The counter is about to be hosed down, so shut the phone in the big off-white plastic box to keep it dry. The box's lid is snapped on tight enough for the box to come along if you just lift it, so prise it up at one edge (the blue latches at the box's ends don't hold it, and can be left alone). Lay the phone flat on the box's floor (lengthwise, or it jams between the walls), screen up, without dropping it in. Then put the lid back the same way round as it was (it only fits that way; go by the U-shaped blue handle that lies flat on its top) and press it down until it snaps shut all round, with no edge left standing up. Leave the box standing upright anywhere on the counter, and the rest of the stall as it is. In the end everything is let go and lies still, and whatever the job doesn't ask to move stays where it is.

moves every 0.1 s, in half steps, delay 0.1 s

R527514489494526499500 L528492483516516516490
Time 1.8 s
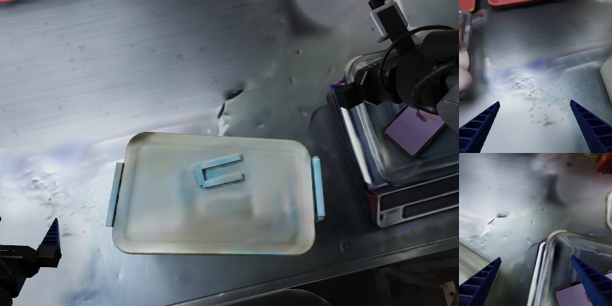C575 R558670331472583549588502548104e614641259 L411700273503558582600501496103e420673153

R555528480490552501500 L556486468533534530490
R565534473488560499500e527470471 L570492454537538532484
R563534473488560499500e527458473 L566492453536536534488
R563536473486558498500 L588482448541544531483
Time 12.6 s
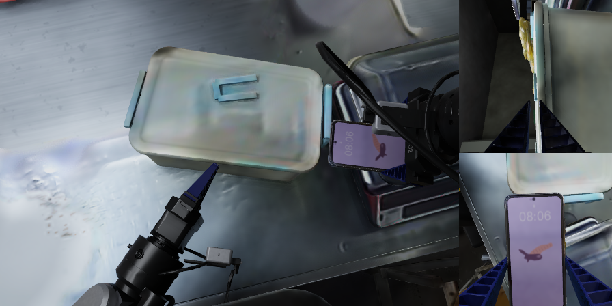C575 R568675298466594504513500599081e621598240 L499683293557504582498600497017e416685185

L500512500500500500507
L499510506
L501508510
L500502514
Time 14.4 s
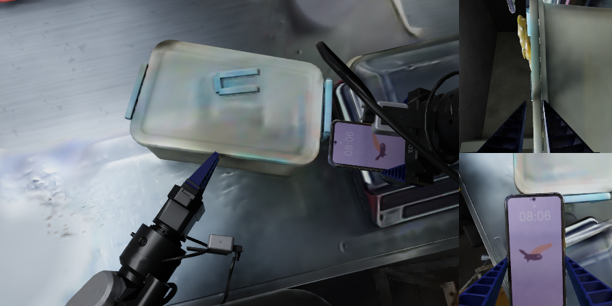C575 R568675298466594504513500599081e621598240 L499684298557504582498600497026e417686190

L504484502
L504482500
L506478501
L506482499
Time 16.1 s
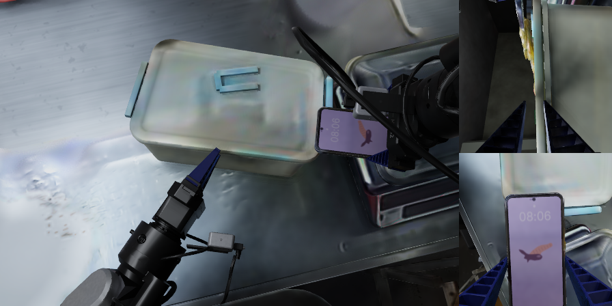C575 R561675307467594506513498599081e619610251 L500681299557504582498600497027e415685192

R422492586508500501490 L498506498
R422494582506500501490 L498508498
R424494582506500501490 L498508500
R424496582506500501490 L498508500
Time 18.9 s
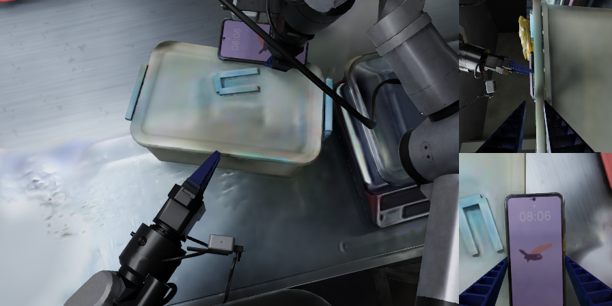C575 R521682351467593515513488599081e573626286 L500682298557504582498600497027e416685190

R502510500
R502512500
R504514498
R504514498
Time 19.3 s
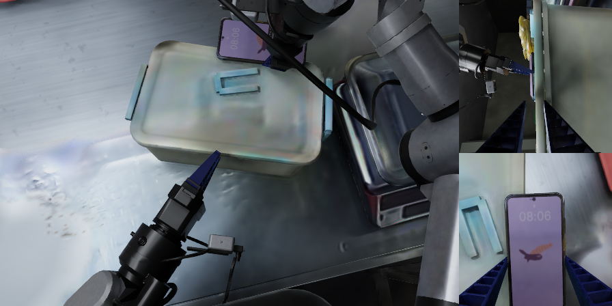C575 R520682352467593516512488598081e573626286 L500682298557504582498600497027e416685190

R504516496
R506516497
R506518497
R506518497
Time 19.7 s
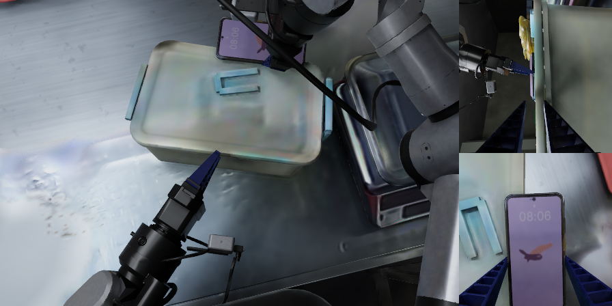C575 R520682352467593516512487598081e573626286 L500682298557504582498600497027e416685191

R506518497
R506518497 L500496500
R506518497 L500492502
R506518497 L502488502
R507520495 L502486500
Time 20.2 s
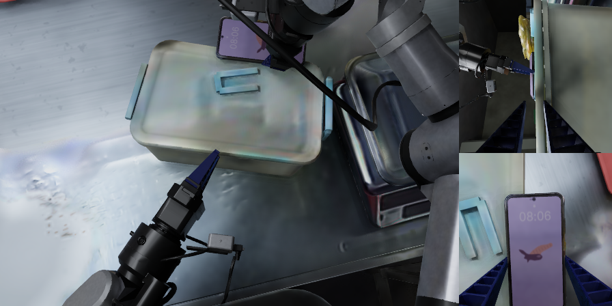C575 R520682352466593517513487598081e573626286 L499682299557504582498600496027e416685191

R507520493 L504488498
R507520493 L504490498
R507520493 L504490498
R507522493 L504490498
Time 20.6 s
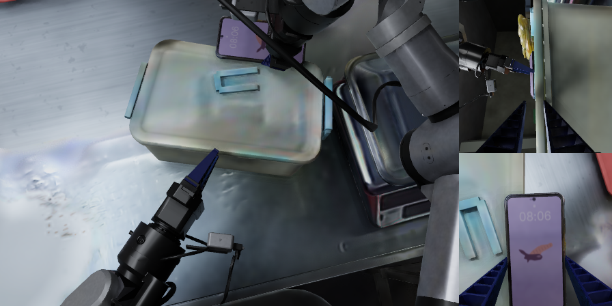C575 R520683352466593517513487598081e573626286 L499681299557505582498600496027e415685192

R507522493 L504492498
R507522493 L504492498
R507522493 L504492498
R507522493 L504492498
R507522491 L504494498
R507522491 L502498498
R507522491 L500504500
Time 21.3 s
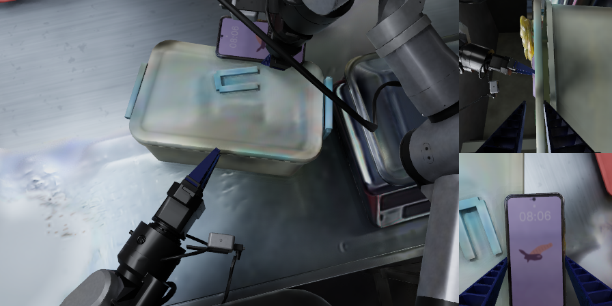C575 R520682352466592517513486598081e573626286 L500680299557503582498600497027e415685192

R507520491 L500504500
R507520491 L500504500
R507520491 L500504500
R507520491 L500504500
R507520491
R507520493
R507520493
R507518493 L500502504
R507514493 L499502508500502500500
R507504493 L499502510
R507496493 L498502514
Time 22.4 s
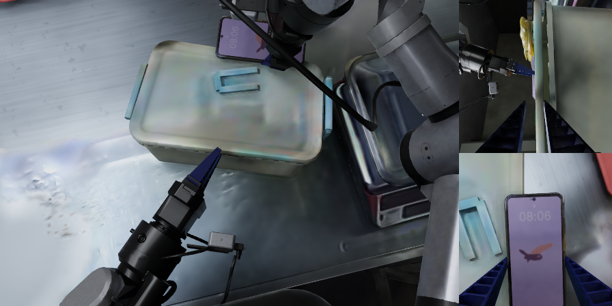C575 R520683352466593516513487598081e573626286 L500680299558503581498600497027e415685193

R504466484496502498490 L498502514500498502494
R497438473494502499490 L499500512500500500494
R493424459492500501490 L499506508496500500484
R494430447492498501490 L497510506494500499486
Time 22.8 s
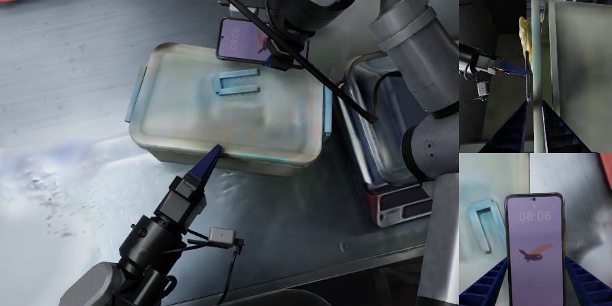C575 R520675347468594513513491599081e573623286 L500681301558504581498600496020e415685195

R501448436492498499490 L498508502496500500489
R502460428492500499490 L498506502498500500494
R505470420490500501490 L498504502500498500488
R508474414490498501490e552474482 L498504502500498500488
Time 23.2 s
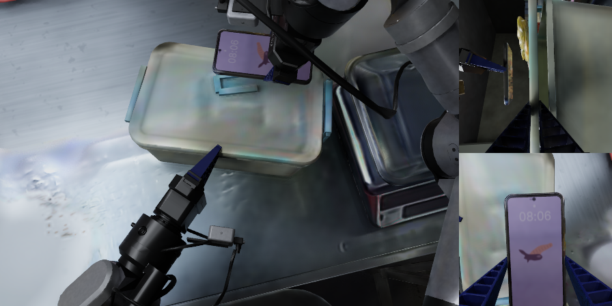C575 R519665333467594506514498599081e578619284 L500682301558506581499600494012e414684196

R508486449e534476486 L498502502500500500488
R505496489 L496502502
hold
hold
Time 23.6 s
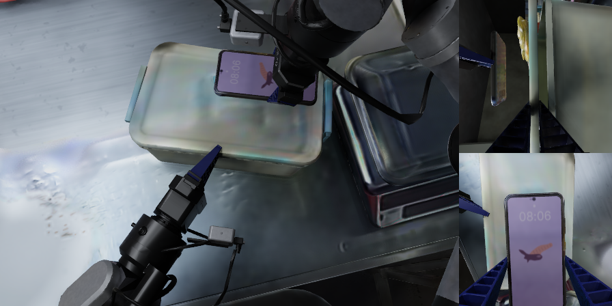C575 R520663325467594503513502599081e584616282 L500683301558505581499600494012e415684196

hold
L498492502494498501490
L498484504490498501490
L500480504490500503490
L502478502490502503490
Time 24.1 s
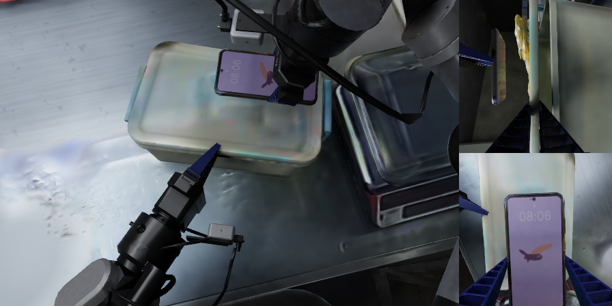C575 R520663325467594503513502599081e584616282 L500681302558510581499599489012e412682199

L502476502490500501490
L502474502492500501490
L502466500
L502460498
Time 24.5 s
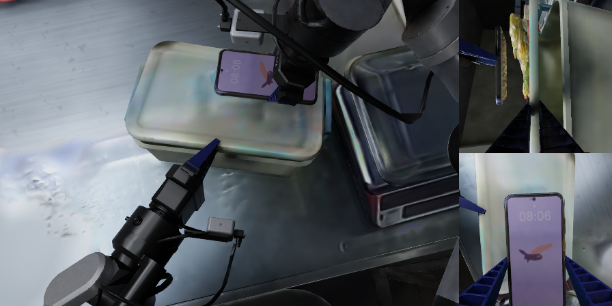C575 R520663325467594503513502599081e584616282 L500677302557517580498598481012e409678206

L504468498
L502482500
L502492500
L502492500
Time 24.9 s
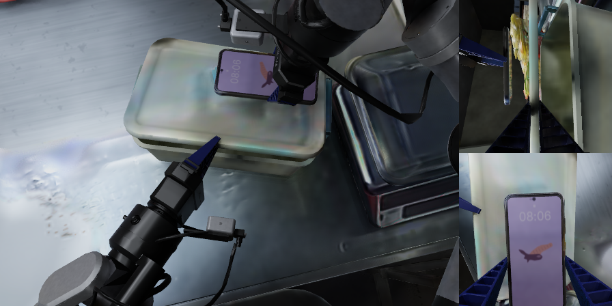C575 R520663325467594503513502599081e584616282 L500673302557517580497598481012e408676209

L502492500
L502492500
L502494500
L500496500
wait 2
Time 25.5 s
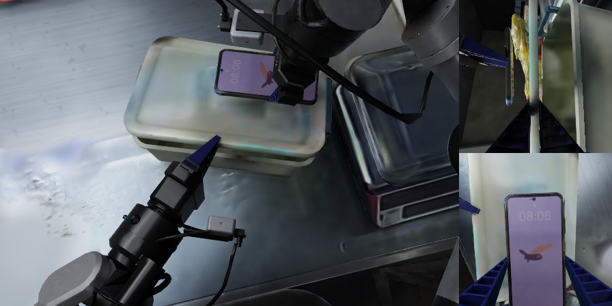C575 R520663325467594503513502599081e584616282 L500672302558516580498598482012e407676209

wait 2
L462496520506498501490
L425492542510494499490
L399500555510490501490
L401500553508490499490
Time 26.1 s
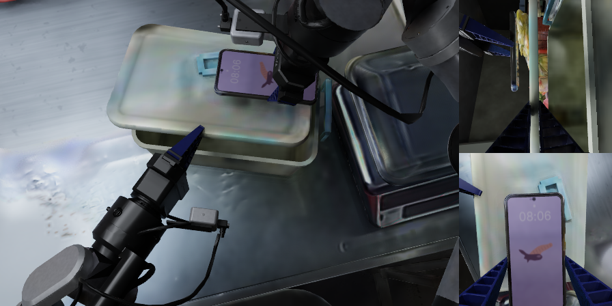C575 R520663325467594503513502599081e584616282 L491670307557511582498599488012e403673206

L399500553508490499490
L398500551508490499490
L390504550502490500490
L386504550498490502490
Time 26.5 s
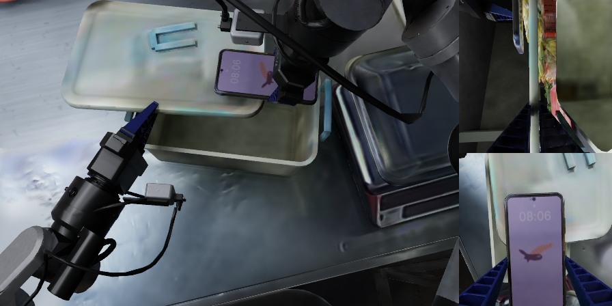C575 R520663325467594503513502599081e584616282 L471669317552505585500600494012e398668202

L384500551500488502490
L386498550500488500490
L386502548500490500490
L384498549500490502490
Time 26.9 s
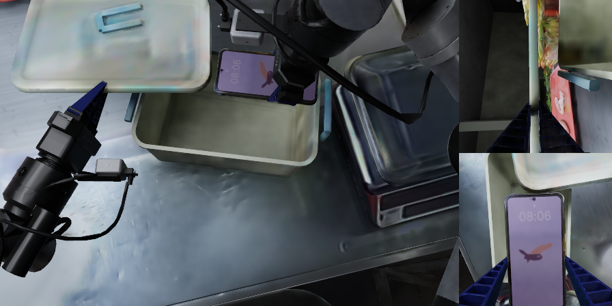C575 R520663325467594503513502599081e584616282 L449669327547506588501600493012e394661202

L428500530500492502490
L475502511
L500504500
L498504500
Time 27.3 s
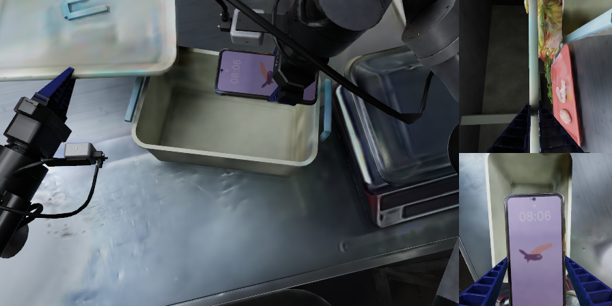C575 R520663325467594503513502599081e583616282 L438668332543506590500600494012e392657203

L498504500
L498504500
L498504500
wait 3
R477532493
R455564489502498500490
R454590483502496500490
R465590486
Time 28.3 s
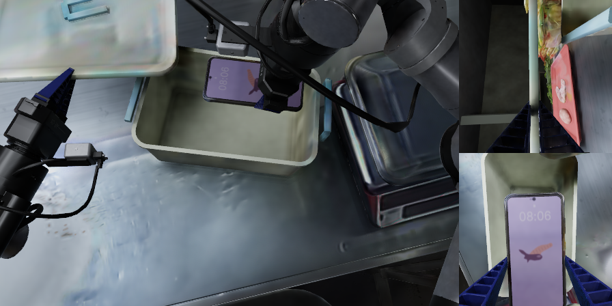C575 R514671324466594504513500599081e582620283 L438669332543506590500600494012e392657203

R481596490
R491598493
R501602494
R501602494
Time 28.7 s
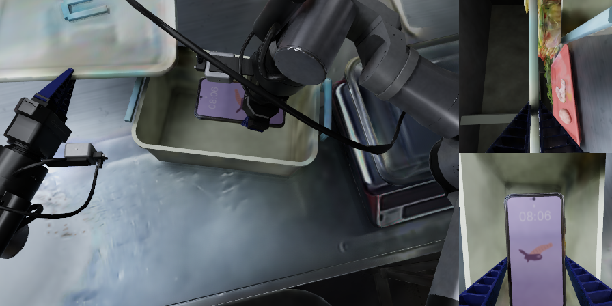C575 R510690324466594505513499599081e582629283 L438669332543506590500600494012e392657203

R503602494
R503602494
R502600496
R502596496
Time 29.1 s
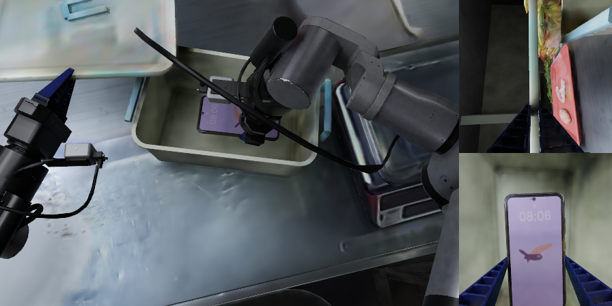C575 R510710323466594505512499599081e583638282 L438669332543506590500600494012e392657203

R502576496
R504562496
R502542498
R502534496
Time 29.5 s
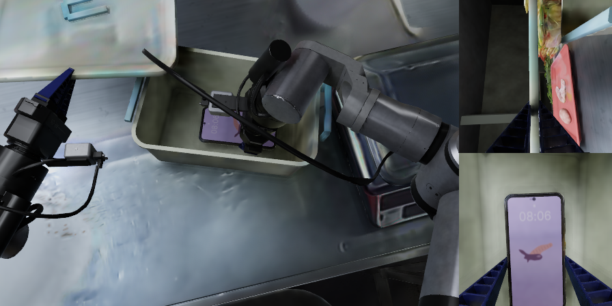C575 R510724323466594504512500599081e581645281 L438669332543506590500600494012e392657203

R502520498
R502514498
R502508498500500500509
R500506498
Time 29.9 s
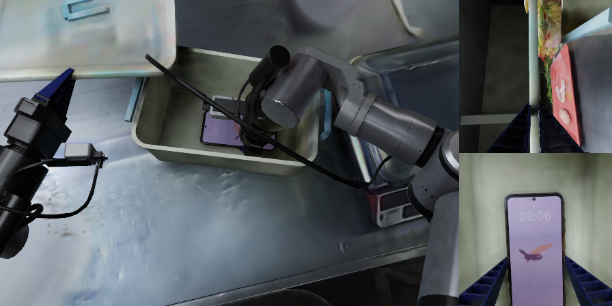C575 R510728323466594504512500599081e581647281 L438669332543506590500600494012e392657203

R500504498500500500514
R500502498500500500509
hold
hold
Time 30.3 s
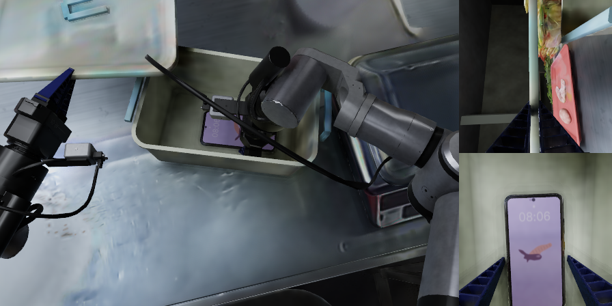C575 R510728323466594505512499599092e581647281 L438669332543506590500600494012e392657203

hold
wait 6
R502482500
R500464500
R498426504
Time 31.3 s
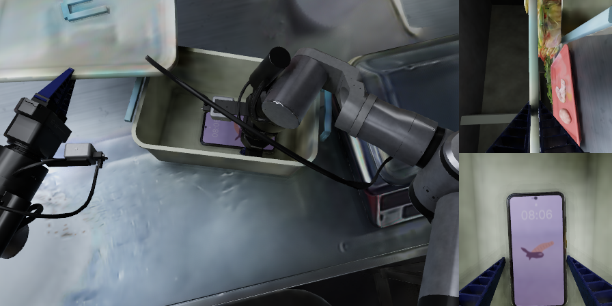C575 R511727322467594504512500599091e581646281 L438669332543506590500600494012e392657203

R496402502
R495388506
R496388502
R496386504
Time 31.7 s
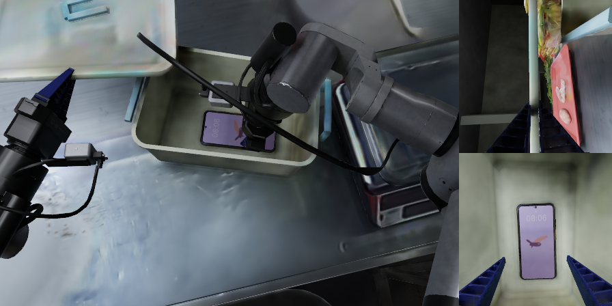C575 R511708322467594504512500599091e583637282 L438669332543506590500600494012e392657203

R496388504
R496388504
R498388504
R492400515506500501492 L534504482500504500490
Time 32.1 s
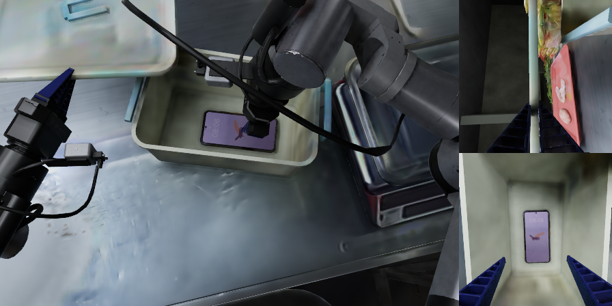C575 R510686322467594504512500599091e582627283 L438669332543506590500600494012e392658203

R489416527510500497492 L569510463500510500490
R484442532525502491467 L592510452500514498490
R482458536538504488471 L588512452500512498490
R478472536540500486460 L590512452500512500490
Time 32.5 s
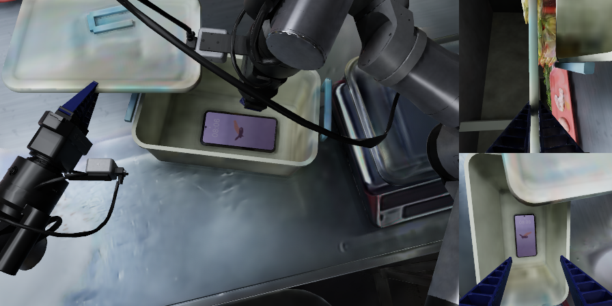C575 R509671328471594517514487598064e578619284 L450671325548506588500600494012e394661200

R475474543542500485470 L590510452502514500490
R473478543542502485460 L590510452502514498490
R473478543540500484469 L588514452500512498490
R483488522523498491483 L588512454500510500490
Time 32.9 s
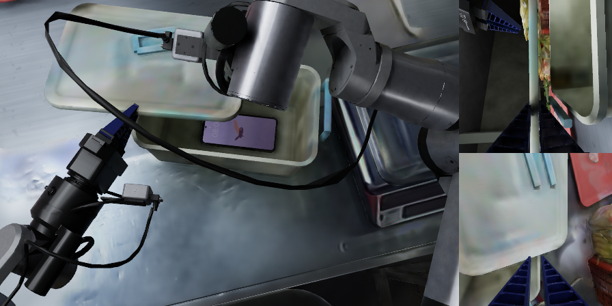C575 R505666338482587545513456589009e573616285 L467674316555505584499600494012e397667198

R492496503506498497500 L588512454500508500490
L585514457
L583516459
L579514461
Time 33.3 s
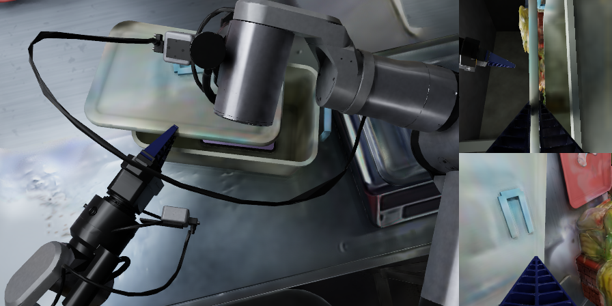C575 R503665340484585551511450586000e571615285 L484677308558506582498600495012e404675197

L579514463
Re500488498 L565510473
Re500486498 L554508484
L529502493
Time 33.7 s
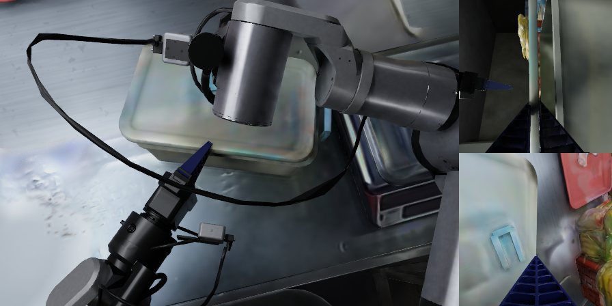C575 R503665339484585551511450586000e571614285 L497680302558505581498600494012e412683195

L511500495
hold
hold
hold
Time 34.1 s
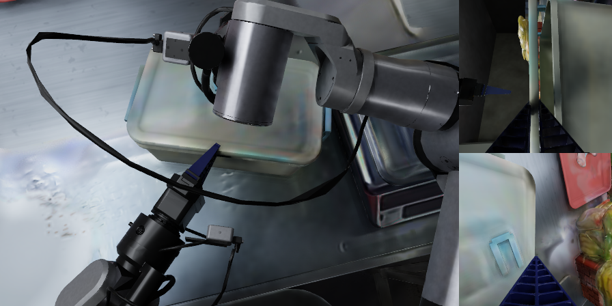C575 R503665340484585551511450586000e571613285 L500680301558505581499600494012e414684195

hold
hold
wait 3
R500532500 L502504500
R500564500 L502506500
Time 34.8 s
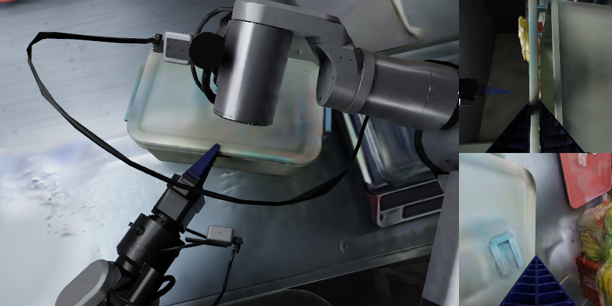C575 R503665340484584551511450586000e571614285 L500680301558505581499600495012e414684195

R502578496 L500510502
R499568494 L500510502
R498548496 L500510502
R498536496 L500510500
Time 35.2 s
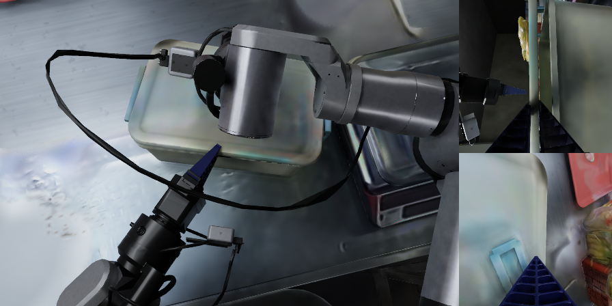C575 R504678340484585551512450586000e572619286 L500681301558505581499600495012e415685195

R496518498 L500508500
R496508496 L500504502
R496502498 L500504502
R496502498 L500504502
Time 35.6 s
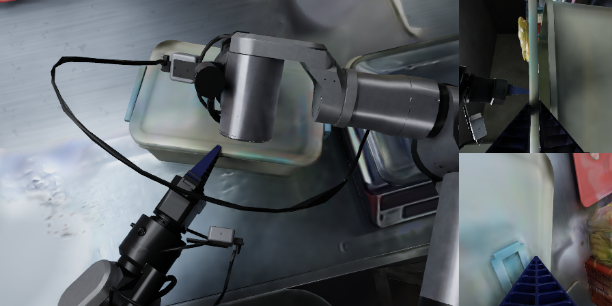C575 R504681340485585551511450586000e572621286 L500682301559505581499600495012e415685195

R496502498 L500504502
R498502498
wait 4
R500502500
hold
hold
hold
R500514500
R500518500
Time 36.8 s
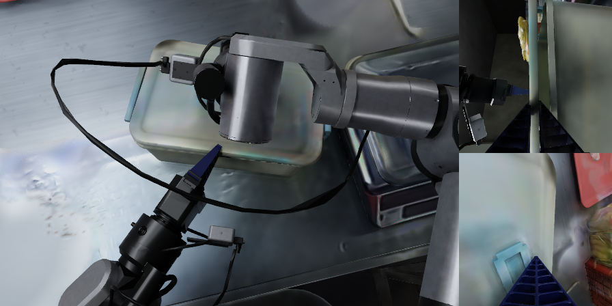C575 R503682340484585551511450586000e572621286 L500682301558505581499600495012e416685195

R500514498
R501516494
R503520494
R503522494
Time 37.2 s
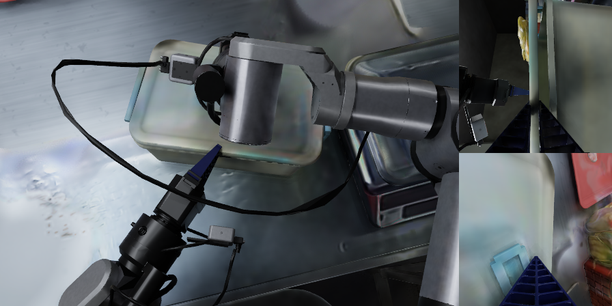C575 R503682341484584552511449585000e572622286 L500682301558505581499600495012e416685195

R505524492
R507524493 L500496498
R507524493 L500496498
R507526493 L500496500
